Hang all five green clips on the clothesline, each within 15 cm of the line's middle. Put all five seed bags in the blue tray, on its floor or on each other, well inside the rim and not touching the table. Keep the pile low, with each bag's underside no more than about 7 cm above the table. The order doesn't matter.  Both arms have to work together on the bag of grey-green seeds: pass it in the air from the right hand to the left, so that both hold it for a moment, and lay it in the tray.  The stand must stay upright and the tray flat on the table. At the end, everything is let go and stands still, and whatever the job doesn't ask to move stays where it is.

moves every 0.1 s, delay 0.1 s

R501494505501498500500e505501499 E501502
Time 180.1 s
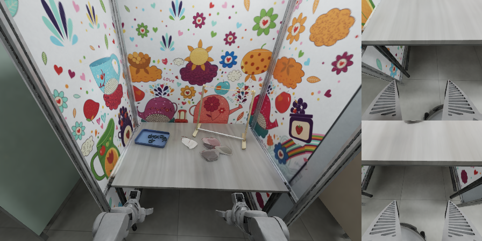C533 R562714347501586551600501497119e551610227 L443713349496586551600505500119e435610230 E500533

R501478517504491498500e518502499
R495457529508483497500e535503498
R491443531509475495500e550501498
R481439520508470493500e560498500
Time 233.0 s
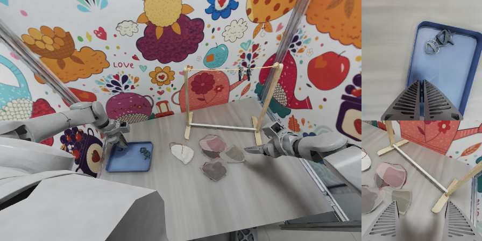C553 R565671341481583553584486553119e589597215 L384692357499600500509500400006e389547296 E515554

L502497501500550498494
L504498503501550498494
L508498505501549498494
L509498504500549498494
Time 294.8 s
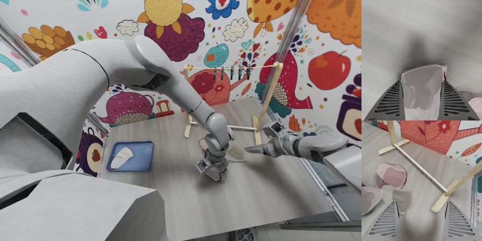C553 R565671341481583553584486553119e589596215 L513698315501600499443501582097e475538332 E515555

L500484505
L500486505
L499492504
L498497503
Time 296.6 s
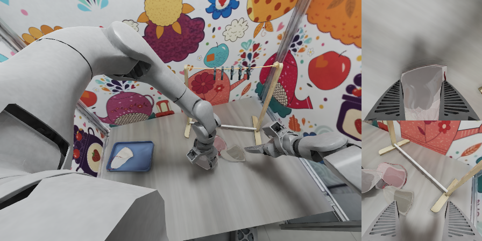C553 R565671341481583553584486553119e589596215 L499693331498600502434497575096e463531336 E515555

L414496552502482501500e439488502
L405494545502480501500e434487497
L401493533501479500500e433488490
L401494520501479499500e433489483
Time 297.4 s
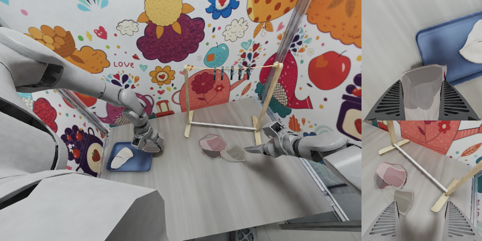C553 R565671341481583553584486553119e589596215 L426690351495600503405494531096e415524327 E515555

L451500472499484496500e461500468
L464501474499487496500e470501472
L475502478499490497500e479502478
L487501487499494498500e487502486
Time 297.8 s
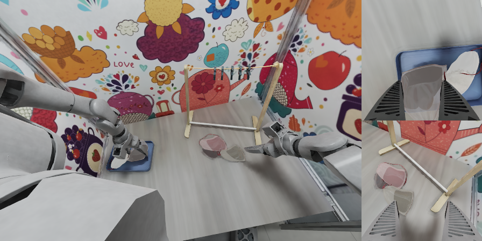C553 R565671341481583553584486553119e589596215 L406691341499600501401499511096e400524316 E515555

L496501494e495501494
L500501496
L500501496
L501501496
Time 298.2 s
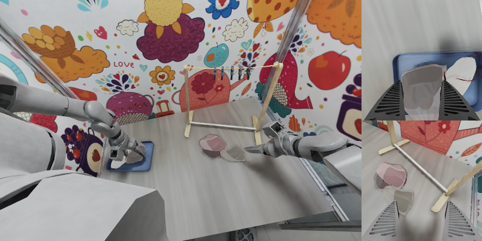C553 R565671341481583553584486553119e589596215 L404690339500600500400500508096e397524313 E515555

L501501496
L501501497
L500501497
L499501498
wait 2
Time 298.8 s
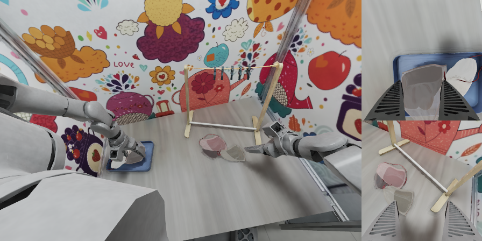C553 R565671341481583553584486553119e589596215 L404691339500600500400500508096e397525314 E515555

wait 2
L500506500
L501512500
L502514501
L501515501
L501515501
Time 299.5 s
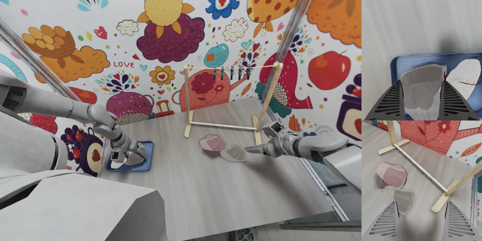C553 R565671341481583553584486553119e589596215 L404695338500600500400500508096e400528316 E515555

L501515501
L501509501
L501504501
L502500503
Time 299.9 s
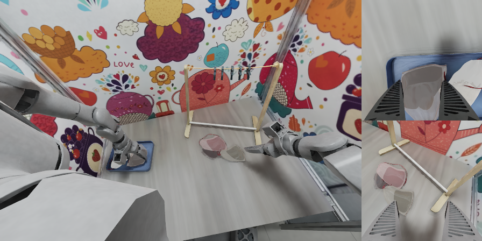C553 R565671341481583553584486553119e589596215 L404700338500600499400500508096e402531318 E515555

L502500503501499499516e497500497
L502499503501499499516
L499500499500500499511
hold
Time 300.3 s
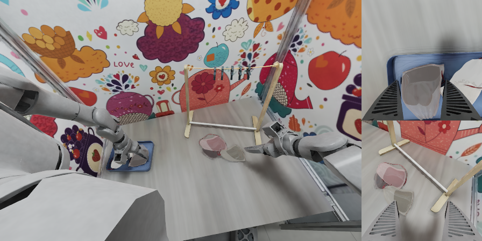C553 R565671341481583553584486553119e589596215 L404700339501600500400501508109e402531318 E515555

hold
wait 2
L500494500
L500488500
L501484503
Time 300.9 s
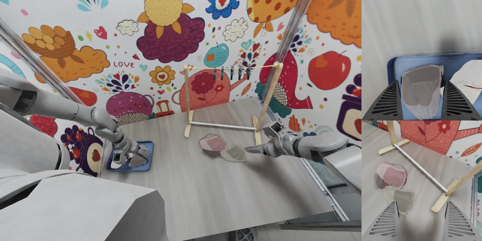C553 R565671341481583553584486553119e589596215 L405698338502600499400502508110e401530317 E515555

L499483504
L499483504
L499483504501499501509
L499483504501499501509
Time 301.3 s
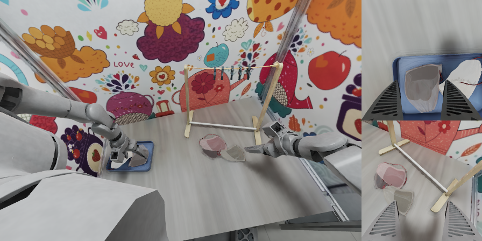C553 R565671341481583553584486553119e589596215 L405693338502600499400502508112e398526314 E515555

L499484504501500501506
L499488504
L499493504
L499497502
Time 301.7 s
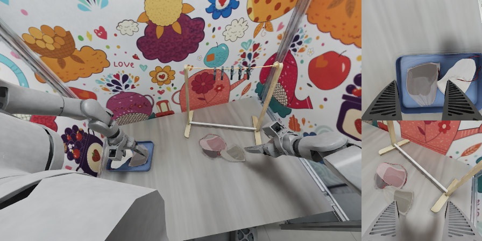C553 R565671341481583553584486553119e589596215 L405688338501600500400501508118e395523310 E515555

L498499501
L498499501
L498499501
L498499501
hold
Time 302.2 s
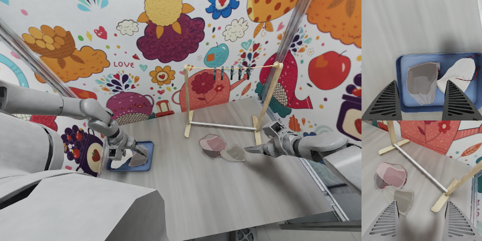C553 R565671341481583553584486553119e589596215 L405687339501600500400501508118e394523310 E515555

hold
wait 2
R496500502500499500500e500500502
R486500507501496501500e500501507
R472500513501492502500e501502514
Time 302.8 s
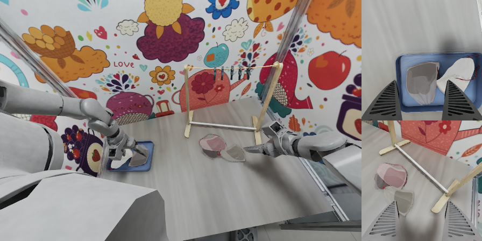C553 R563671341479582553583486554119e589597216 L405687339501600500400501508118e394523310 E515555

R459499519502488503500e502503522
R451497523503484503500e503503529
R445497524504481502500e504501534
R443497522504479501500e505499540
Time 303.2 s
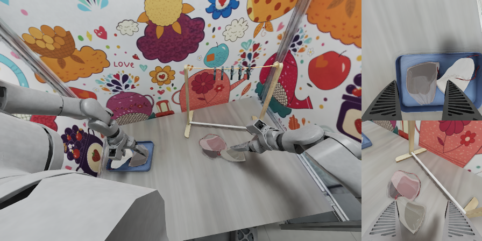C553 R544672347466580549572489569119e590598225 L405687339501600500400501508118e394523310 E515555

R446498517503476500500e506497544
R453501512502474497500e507493547
R462505507502474495500e508490548
R475508503502474493500e510486547
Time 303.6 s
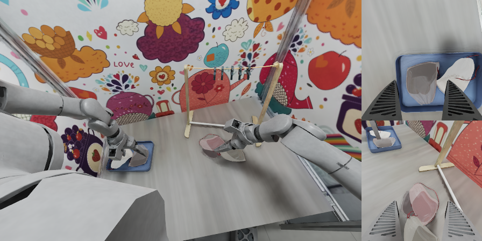C553 R520675348451580534543488590119e592596241 L405687339501600500400501508118e394523310 E515555

R492513499501473490500e511482546
R511516498500474487500e511479544
R527516499499477486500e512476541
R540515500499479485500e512475537
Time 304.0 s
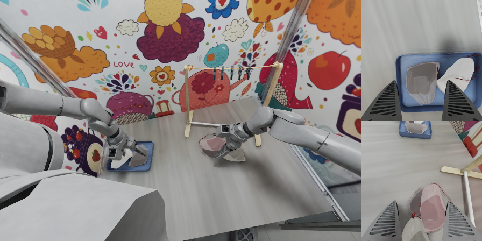C553 R517684342454588513504488599119e596589258 L405687339501600500400501508118e394523310 E515555

R552512502499481484500e512474533
R558509504498484485500e511475529
R558504507498487486500e509477524
R553500507498490487500e507480519
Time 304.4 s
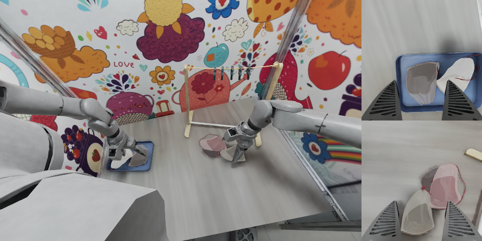C553 R536690339472596498476495597119e600580270 L405687339501600500400501508118e394523310 E515555

R540498506499493491500e505485514
R524498506500496495500e503490508
R512499503500498497500e501496503
R505499501
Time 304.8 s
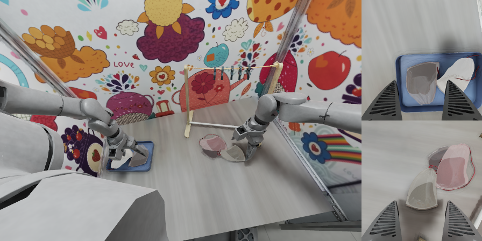C553 R550691340483598494467500594119e603575275 L405687339501600500400501508118e394523310 E515555

hold
hold
hold
R500505501
R499511501500501500500
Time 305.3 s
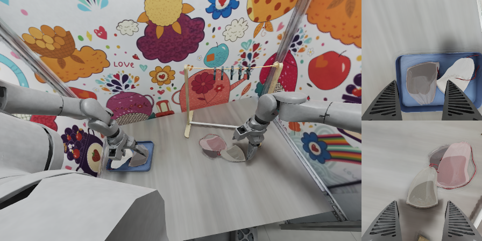C553 R551691340484598494467500594119e602575275 L405687339501600500400501508118e394523310 E515555

R497516500
R497516499500502500500
R497516498
R497517497
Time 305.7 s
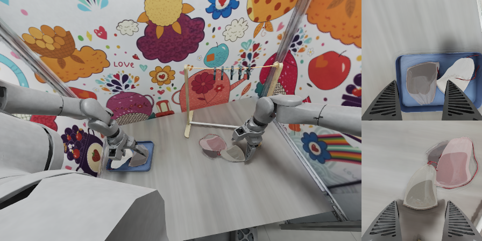C553 R550696341484599495469500595119e599577275 L405687339501600500400501508118e394523310 E515555

R496517496
R496517496e493503502
R497515496e494502502
R497505500
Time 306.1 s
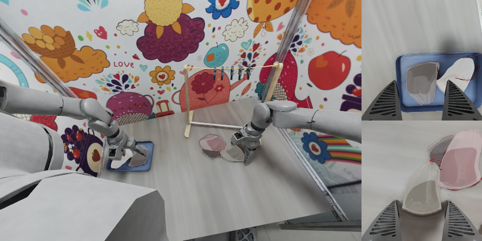C553 R550702340484599495469500595119e596579276 L405687339501600500400501508118e394523310 E515555

R497501500
R498501499500500501494
R498501499500500501494
R499501499500500501488
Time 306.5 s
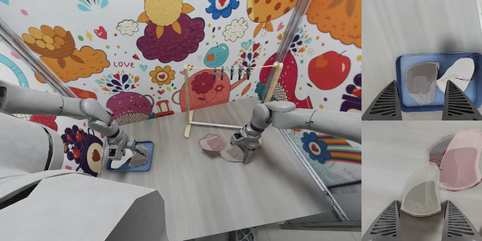C553 R549703341484599495469500595115e596579276 L405687339501600500400501508118e394523310 E515555

R499501499500500500488
R500501499500500500488
R500500499500500500488
R500500500500500500488
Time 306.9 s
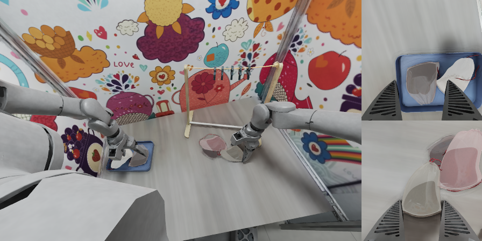C553 R549703340483598495469500595095e596579276 L405687339501600500400501508118e394523310 E515555

R499500500500500500488
R499500500500500500488
R499500501500500500494
R499500501500500500494
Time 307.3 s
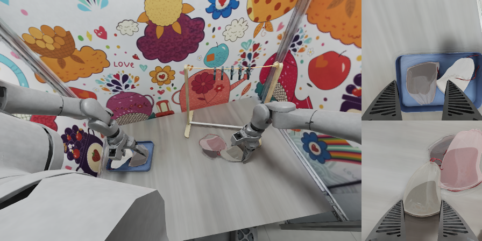C553 R549703340483598495469500595091e596579276 L405687339501600500400501508118e394523310 E515555

R499500501500500500494
R500500500500500500504
R500494500
R500488500
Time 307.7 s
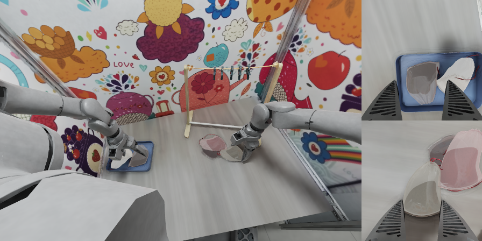C553 R549703340483598495469500595091e596579276 L405687339501600500400501508118e394523310 E515555

R501484501
R501483502
R500483503
R500483503
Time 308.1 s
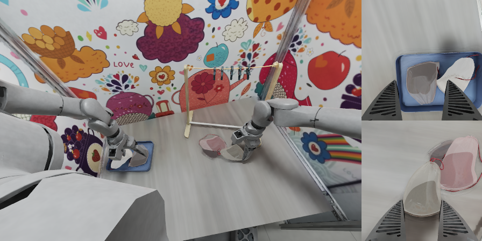C553 R549698340484598494469500595091e599577276 L405687339501600500400501508118e394523310 E515555

R501483503
R501488503
R501488503
R500485502e509489504
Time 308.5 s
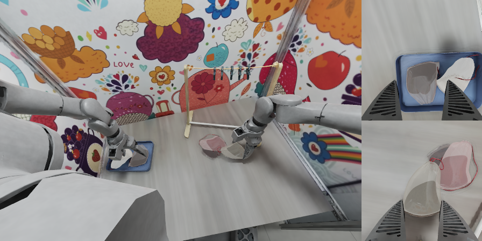C553 R549693340484598494469500595091e602575276 L405687339501600500400501508118e394523310 E515555

R500482503e510487505
R502482505
R501483503
R501484500
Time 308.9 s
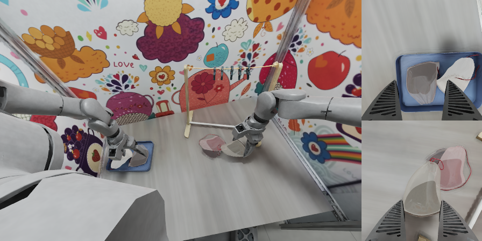C553 R549687340483598495469500595091e604571277 L405687339501600500400501508118e394523310 E515555

R501484501
R501489502
R501494503e504492504
R500497502e503493504
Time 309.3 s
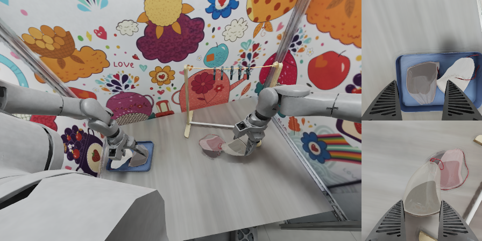C553 R549683340483598494469500595091e606569277 L405687339501600500400501508118e394523310 E515555

R500497504
R499498502
hold
hold
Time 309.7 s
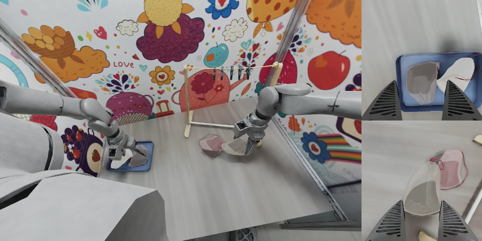C553 R549682340483598495469500595091e607568278 L405687339501600500400501508118e394523310 E515555

hold
L502501501500501500500e501501501
L509502504500506500500e503502504
L520504505501512500500e506504508
L532507504501516499500e509507511
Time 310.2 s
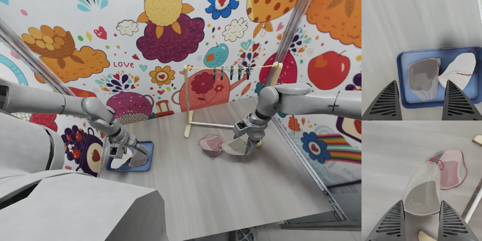C553 R549682340483598495469500595091e607568278 L407687341501600501401500513118e395523311 E515555

L546509508502520498500e512511514
L559512505502524498500e515515516
L571514498502527497500e517520517
L582515491502529495500e518524515
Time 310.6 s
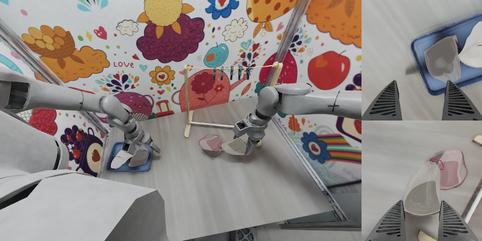C553 R549682340484598495469500595091e607568278 L433689349506600508412502548118e401528317 E515555

L594514486503529493500e518528513
L604511479505528491500e519532511
L609505472506527489500e518534507
L612497471506524487500e517535504
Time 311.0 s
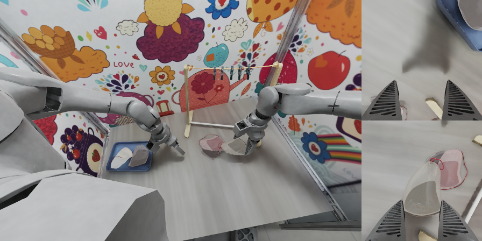C553 R549682340483598495469500595091e607568278 L469690349520597513435504576118e407537321 E515555

L608490469507521486500e515536500
L601484467507517486500e513536497
L590478470506514486500e511533494
L576476474506511488500e509529493
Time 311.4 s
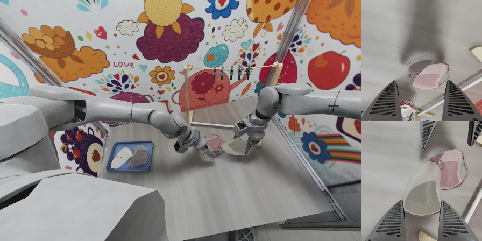C553 R549682340483598495469500595091e607568278 L513682343543588517459502591118e413549322 E515555

L560478476504507490500e507525493
L544482481503505492500e505519494
L524490488502503495500e503511496
L509498492e501505498
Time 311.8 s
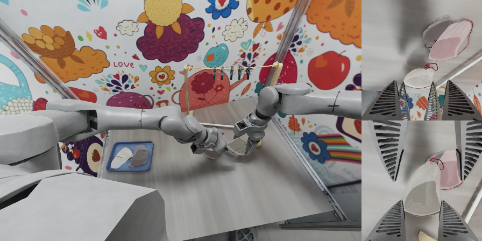C553 R549682340483598495469500595091e607568278 L535673338556580519468500595118e415558319 E515555

L504500497
L503500498
L502500499
hold
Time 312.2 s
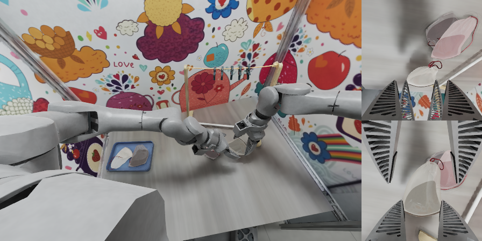C553 R549682340483598495469500595091e607568278 L536672336557580519469500595118e416559319 E515555

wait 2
L503503501
L505507502
L506508501
L506507499
L505507498
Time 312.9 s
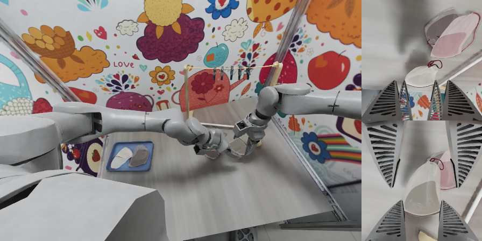C553 R549682340483598495469500595091e607568278 L538674338557580520469499595118e418560319 E515555

L505507498
L505507497
L504506497
L504505497
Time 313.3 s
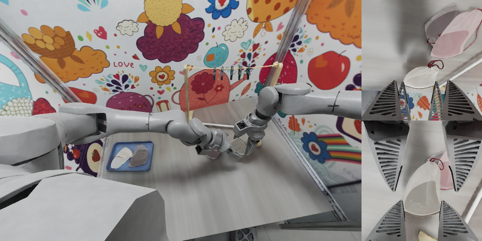C553 R549682340483598495469500595091e607568278 L540676339557580520468499595118e420562320 E515555

L503505497
L503505496
L503504496
L503504496498500500500
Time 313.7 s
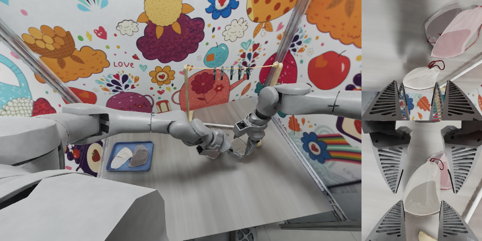C553 R549682340483598495469500595091e607568278 L541678339557580520468499595118e421563320 E515555

L502504497
L502503497
L502503497
L503503497
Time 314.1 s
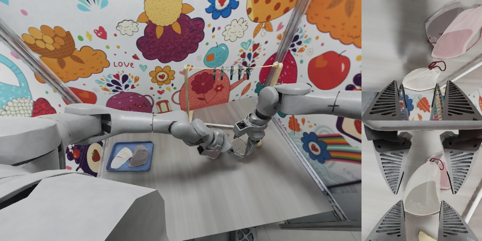C553 R549682340483598495469500595090e607568278 L542679339557580519468500595118e422563320 E515555

L503503497
L503502497
L502503497
L502503497
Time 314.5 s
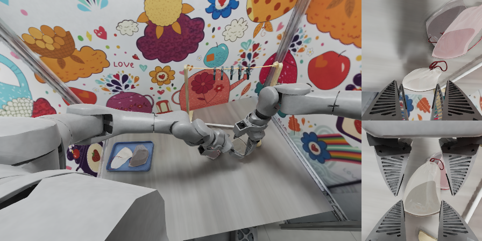C553 R549682340483598495469500595090e607568278 L543680339557580519468500595118e423564320 E515555

L502503497
L502503497
L502503497
L501502496
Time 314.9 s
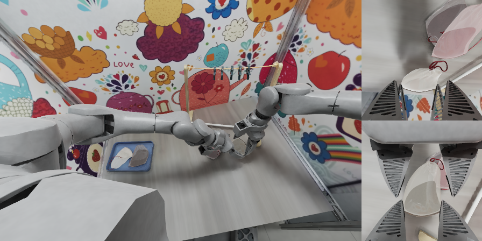C553 R549682340483598495469500595090e607568278 L543681340557580519468500595118e424564320 E515555

L501501496
L501501496499501500494
L500501496499501500494
L500501498499500500488
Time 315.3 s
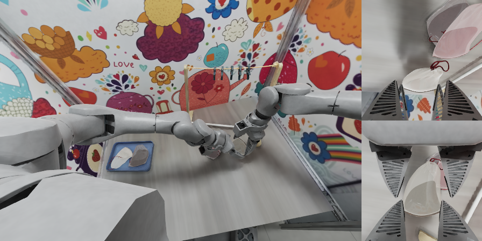C553 R549682340483598495469500595090e607568278 L544681339557580519468501595114e424564320 E515555

L500501499500500500488
L500500499500500500488
L500500499500500500488
L500500500500500500488
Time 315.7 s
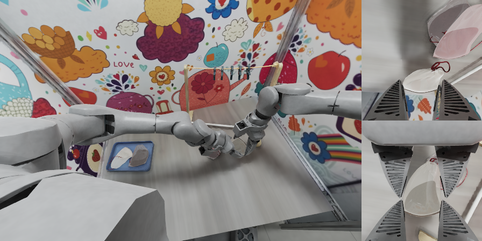C553 R549682340483598495469500595090e607568278 L544681339557580518468501595092e424565320 E515555

L500500500500500500488
L500500500500500500488
L500500500500500500488
L500500500500500500488
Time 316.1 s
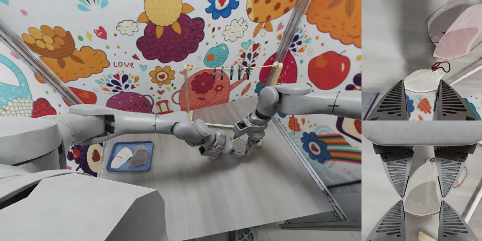C553 R549682340483598495469500595090e607568278 L543681339557580518468501595085e424565320 E515555

L500500500500500500494
L500500500500500500494
L500500500500500500494
L500500500500500500504
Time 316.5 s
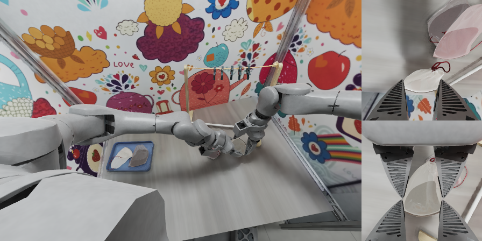C553 R549682340483598495469500595090e607567278 L543681339557580518468501595085e424565320 E515555

hold
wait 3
R500500500500500500529
R500500500500500500529
R500500500500500500518
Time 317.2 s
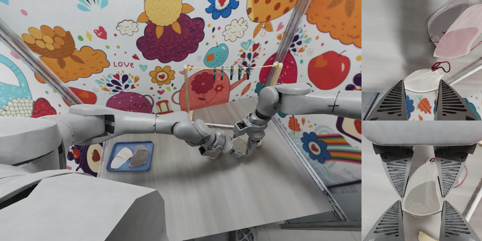C553 R549682340483598495469500595108e607567278 L544681339557580518468501595085e424565320 E515555

hold
hold
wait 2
R504495501
R507490503
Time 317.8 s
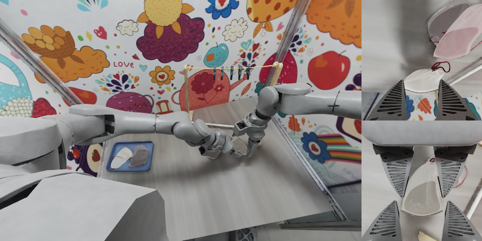C553 R549682340483598495469500595118e607567278 L544681339557580518468501595085e424565320 E515555

R508487504
R506486505
R506486505
R507485505e508485503
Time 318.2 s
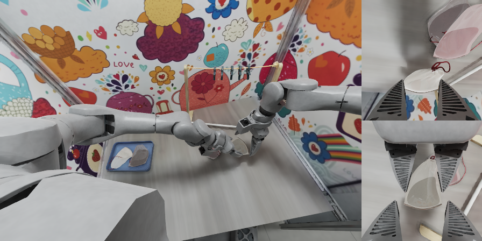C553 R552678341484599494469500595118e609565278 L544681339557580518468501595085e424565320 E515555

R507485505e509484504
R506487508
R502493505
hold
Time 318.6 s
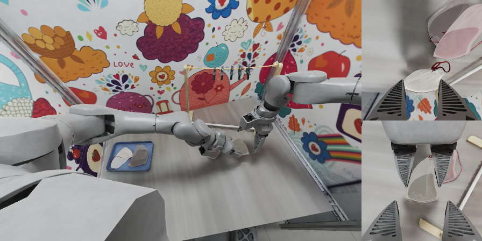C553 R555673342484599495469500595118e612561278 L544681339557580518468501595085e424565320 E515555

hold
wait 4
L493501501e493501496
L475503503501498500500e477505485
L450507503503497503500e460506471
